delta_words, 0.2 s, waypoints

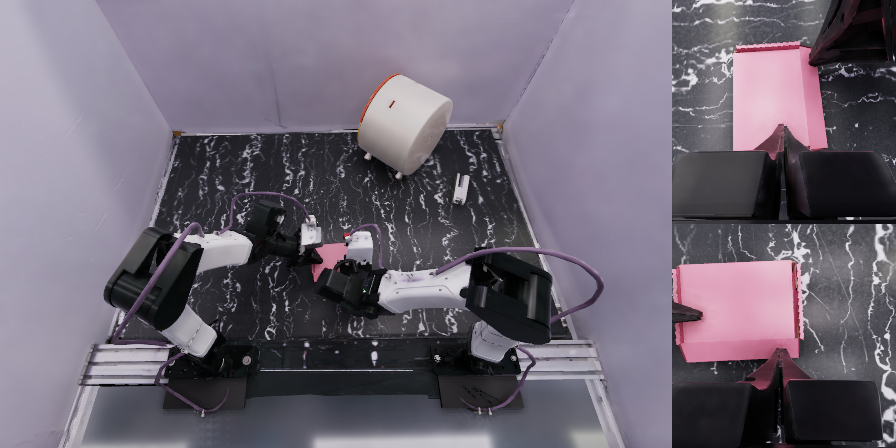R 43 818 335, -3 62 79, 100 -2 5, 0. L -48 811 371, 88 47 2, 2 0 -100, 0. Camera 856, 0 86 51, 100 0 0

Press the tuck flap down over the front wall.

R left 1 down 8 away 2 tipaway 0 L right 1 down 1 near 2 tipnear 1
